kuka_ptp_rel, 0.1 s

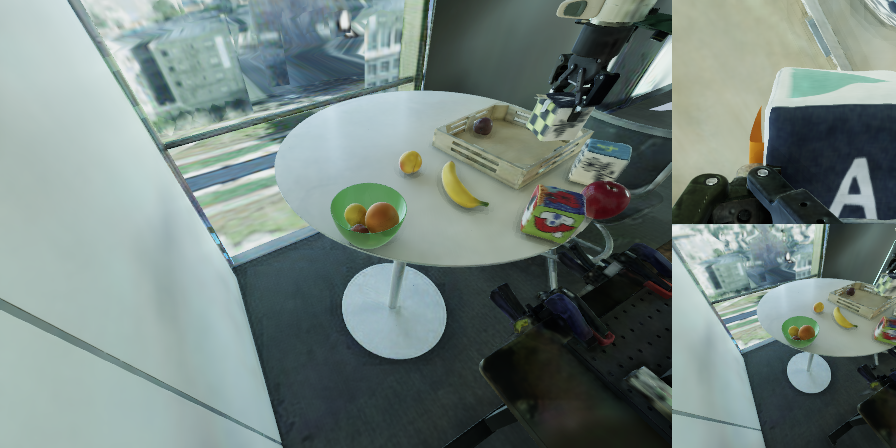R joints 3 0 -22 -134 2 135 -86, 482 -163 154, 2 1 -100, -91 41 -1, 70. Camera 153 539 448, 65 -26 -71, -44 -90 -8

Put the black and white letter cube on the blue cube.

PTP_REL {A1 -0.89, A2 -0.99, A3 -0.40, A4 -0.87, A5 -0.53, A6 0.12, A7 3.03}
GRIP(29.2)
